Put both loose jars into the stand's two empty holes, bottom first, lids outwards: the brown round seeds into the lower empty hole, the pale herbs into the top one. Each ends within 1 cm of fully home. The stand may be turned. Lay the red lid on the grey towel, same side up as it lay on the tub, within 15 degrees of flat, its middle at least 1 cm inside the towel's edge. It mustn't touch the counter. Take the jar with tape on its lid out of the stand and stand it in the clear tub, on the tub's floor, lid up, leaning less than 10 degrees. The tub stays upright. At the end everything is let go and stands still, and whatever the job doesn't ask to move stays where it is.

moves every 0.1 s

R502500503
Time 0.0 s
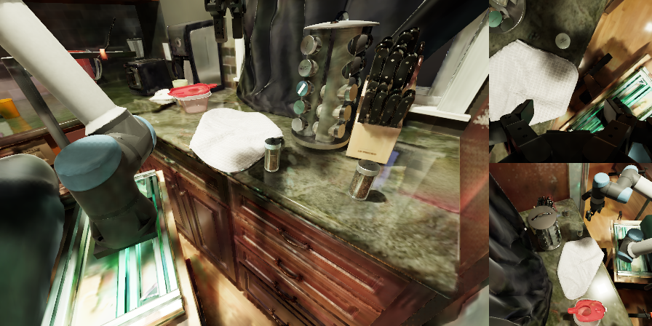C535 R492509369500600500470500405085

R506499513500497501500
R512497528501493502500
R517497545501489503500
R518499561502486503500
R517502578501484504500
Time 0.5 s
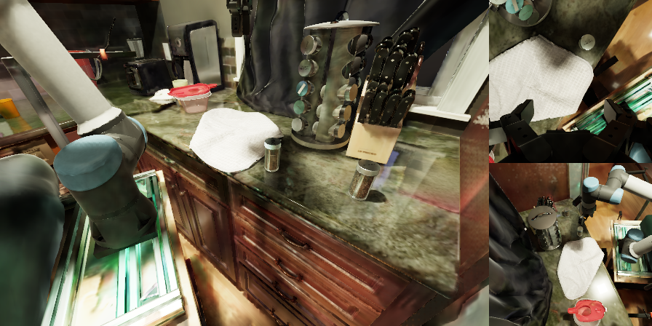C535 R498508386497600501484501401085

R512507594501482505500
R503512609501480506500
R490519620501479506500
R474525627500479506500
R458532628499479505500
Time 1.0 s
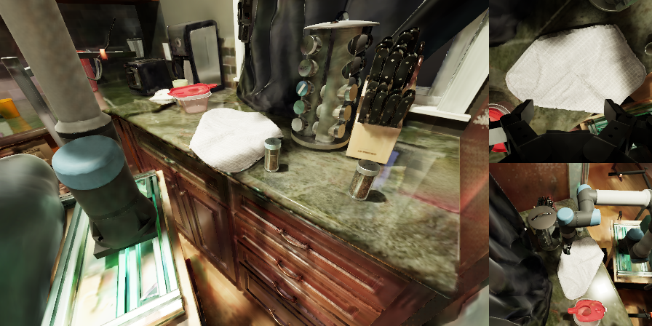C535 R495515438488599500516502401085

R443537624498480505500
R431541615498481505500
R423542603497483505500
R422541586497484504500
R428536568497487503500
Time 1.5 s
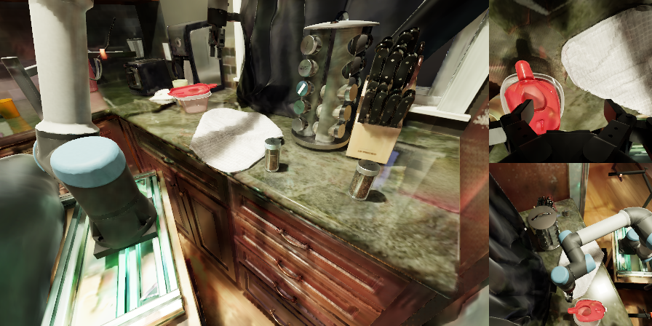C535 R463533486483598492543500410085

R443529548498490502500
R463519528499494502500
R483510512
R495504503
R499502501
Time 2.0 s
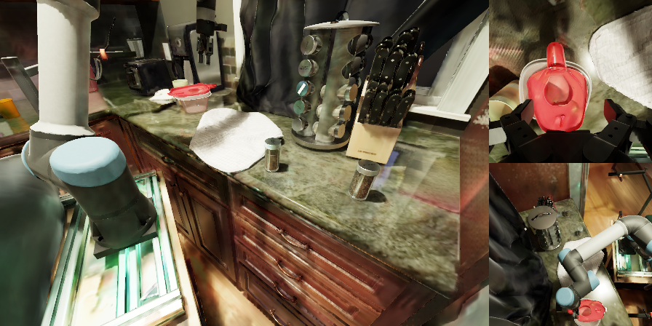C535 R451539496482598490549500413085

hold
R499502500
R499502500
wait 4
R507525513
R521571534
R525591541500499500500
R517561525
R505519507
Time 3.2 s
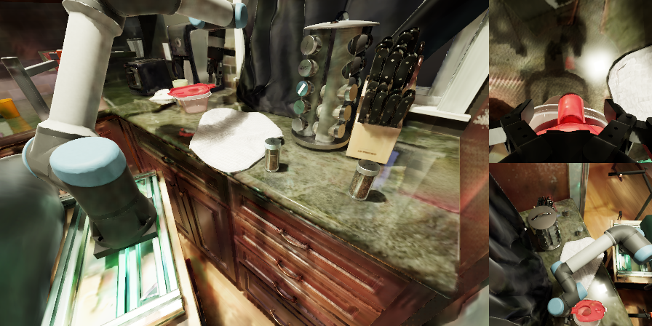C535 R457563507481598490550500413085

hold
hold
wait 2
R501500499500500499460
R501500499500500499460
R501499500500500500460
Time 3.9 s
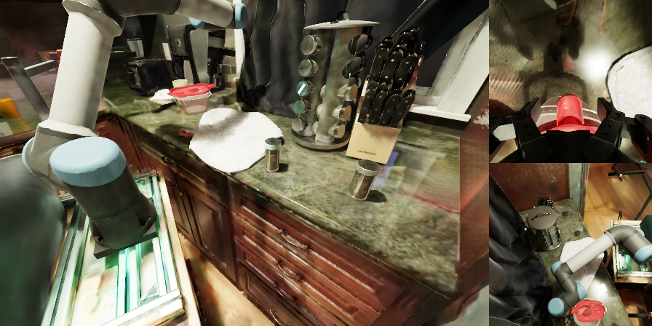C535 R458563507482598490550500413062

R500498500500500500460
R500499500500500500460
R500500500500500500460
R500499500500500500470
R500499500500500500470
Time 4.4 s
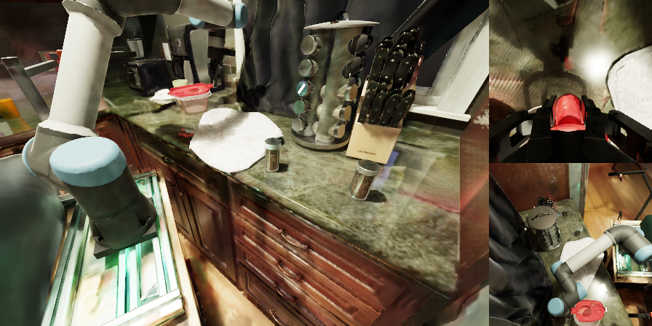C535 R458563507482598490550500413030

R500500500500500500470
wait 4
R499484498
R499468496
R498455482
R498453470
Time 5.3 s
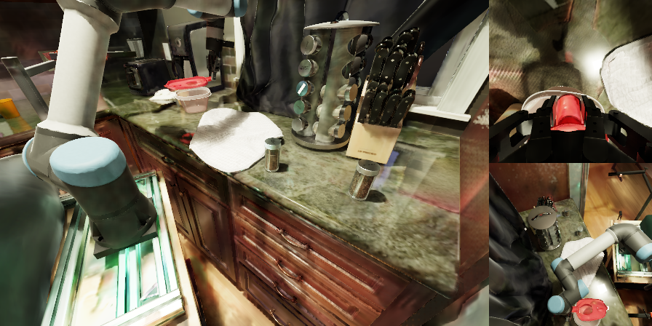C535 R457552503482598489550500413030

R497452460
R497452460
R498470473
R500487488
hold
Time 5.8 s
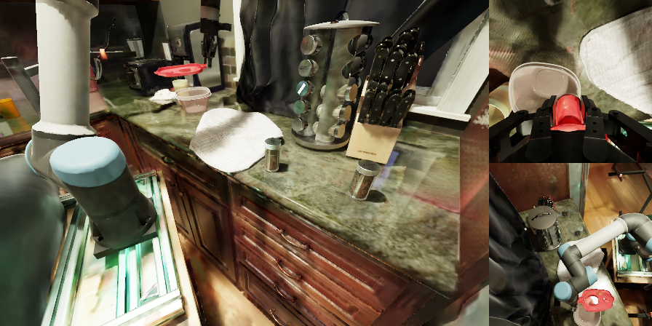C535 R456538492482598490550500413030

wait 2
R503501498500502500490
R511502492500508500490
R523503483500516499490
R534505473500525499490
R542507464500532498490
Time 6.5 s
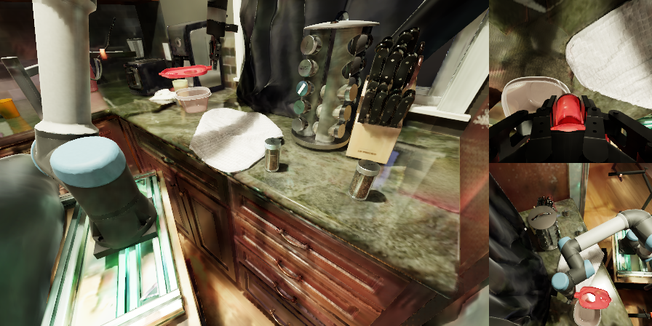C535 R465540485481598494530499404030

R546510455501537498490
R547512448501541498490
R545514443501544499490
R541515440500546500490
R536517439501545500490
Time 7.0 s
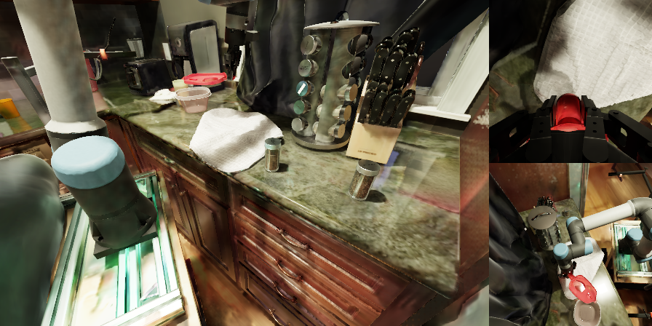C535 R485546460483598506464500407030

R529518440501543501490
R523518444501540501490
R517517450501536501490
R512515459501530501490
R507512469501523501490
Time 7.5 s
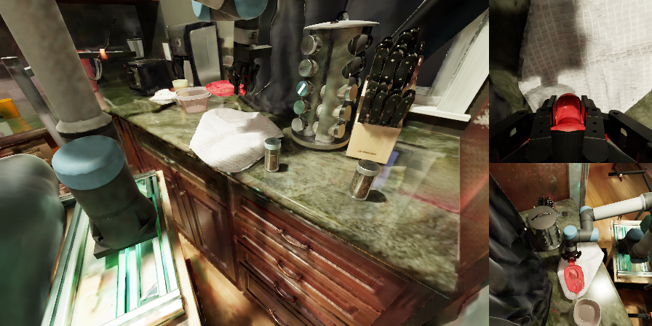C535 R494554437488598516419500442030

R504507481501514501490
R502503492501507500490
hold
hold
hold
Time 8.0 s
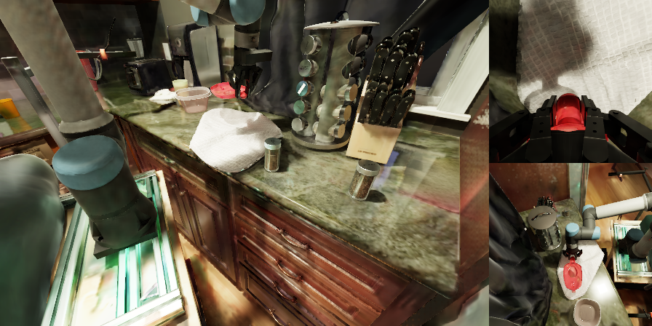C535 R495555433489598518414500449030

hold
R501516501
R503552502
R501583501
R497577499
R497541498
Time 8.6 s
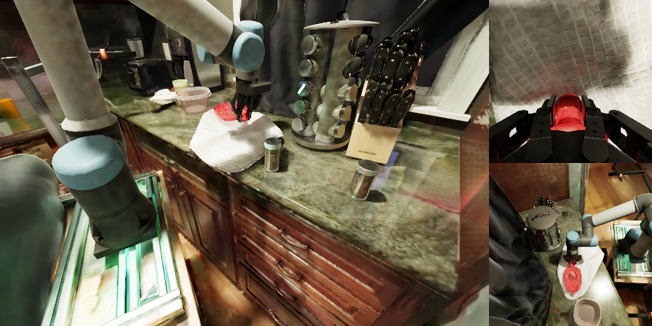C535 R495579433490598518414500450030

R498512499
hold
hold
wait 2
R500501500499499500540
R500501500499499500540
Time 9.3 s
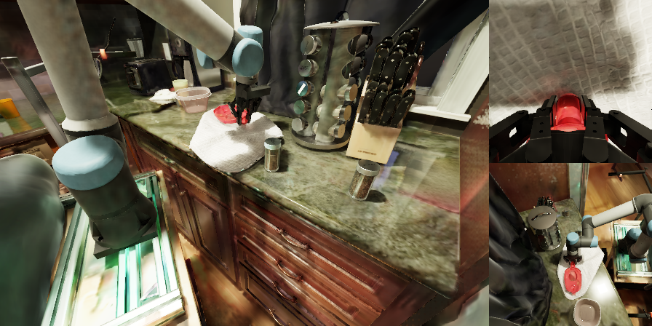C535 R495581433489598518414500449034

R500501500500500500540
R500500500500500500532
R500500500500500500521
R501499500500500500509
hold
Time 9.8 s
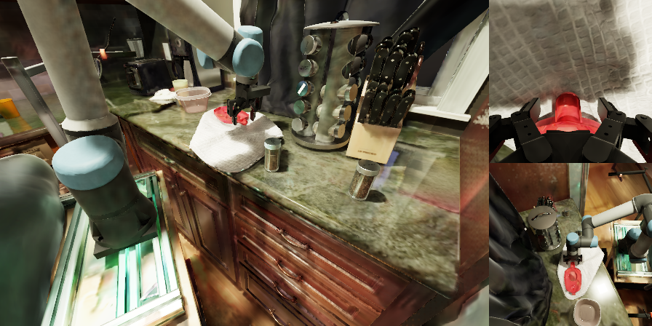C535 R495581433489598518414500449070

hold
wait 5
R500484498500499500500
R499468497500498499500
R499458487501491498500
R498460478502484496500
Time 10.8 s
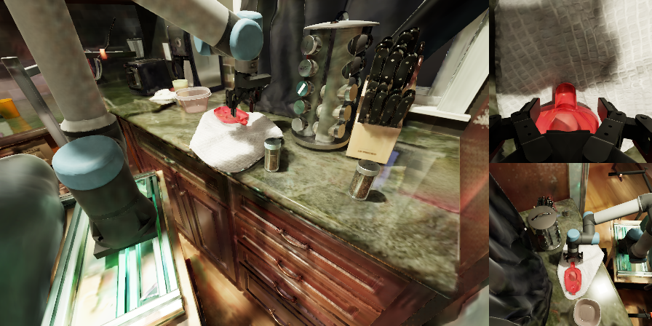C535 R495571431489598518417501444070

R498463470503479496500
R498464470503479496500
R498466470502480496500
R498466471502480496500
R498465471502479496500
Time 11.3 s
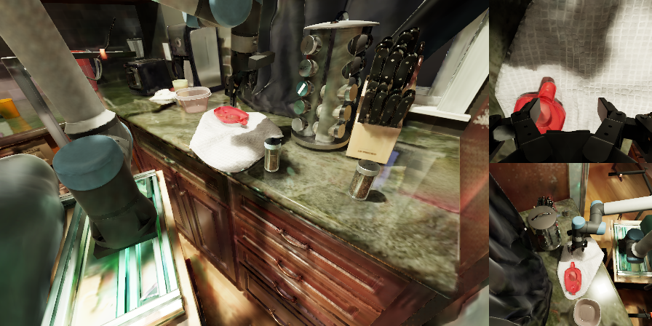C535 R494555417489598518440508420070

R498465470503479496500
R498477481502487497500
R499490492501495498500
hold
hold
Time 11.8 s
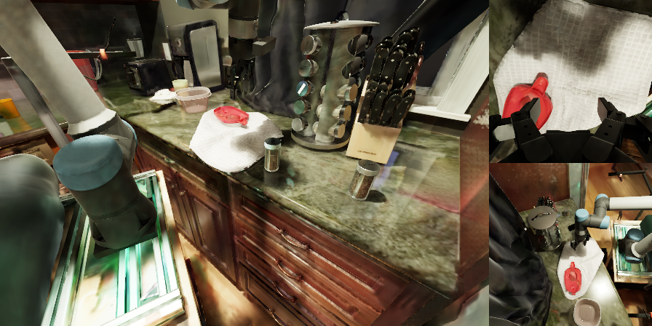C535 R493548411490598519453512413070

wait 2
R501499500500499500500
R505500500502497498500
R512502500504494495500
R519504499506491491500
R524504498507489488500
R527503497508486485500
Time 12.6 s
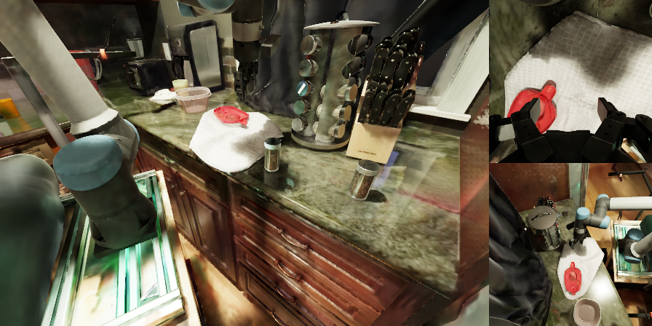C535 R501549411499597525466523409070

R530502496508484483500
R533501494507482480500
R534500492506481478500
R534498490504481475500
R532496488503480474500
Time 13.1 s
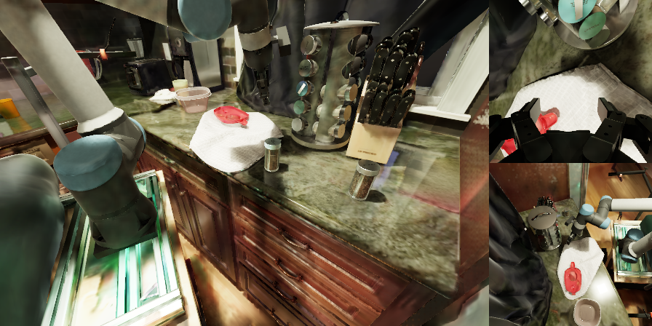C535 R516549407522590537504537407070

R530494486501481473500
R527493484499481473500
R524491484497482473500
R521491484495483474500
R517490484494485475500
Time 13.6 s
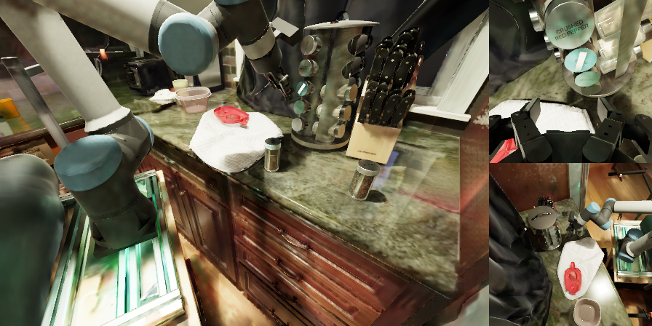C535 R527545401546577544544523414070

R513491485493487477500
R510491487494489480500
R507493490494491484500
R505494492496494488500
R502497495497496493500
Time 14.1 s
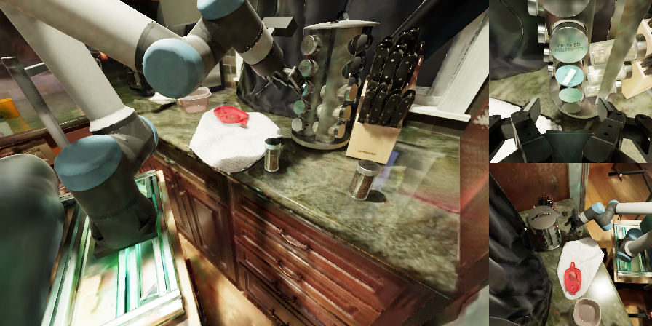C535 R531541396559567546560502420070

R501499497499499497500
hold
hold
hold
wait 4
R508501505
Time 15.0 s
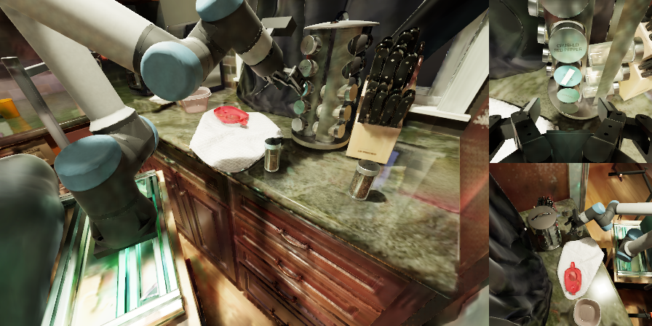C535 R532541395560566546561500421070

R524506518500501500500
R539513531500502500500
R536515531
R520509518
R505502506
